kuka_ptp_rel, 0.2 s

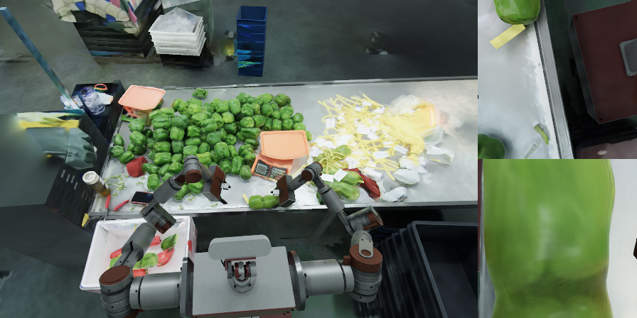R joints 145 -62 -129 -82 74 96 -48, 478 -211 56, 3 46 -89, 100 -6 0, 84. L joints -140 -93 141 -101 -60 105 24, 446 49 223, -10 -43 -90, -97 23 0, 83. Camera -134 -2 1368, 57 -2 -82, -7 -100 -3

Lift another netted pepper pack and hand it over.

R: PTP_REL {A1 -0.90, A2 0.06, A3 -0.39, A4 0.43, A5 -0.41, A6 -1.11, A7 -0.84}
R: GRIP(84.0)
L: GRIP(81.3)
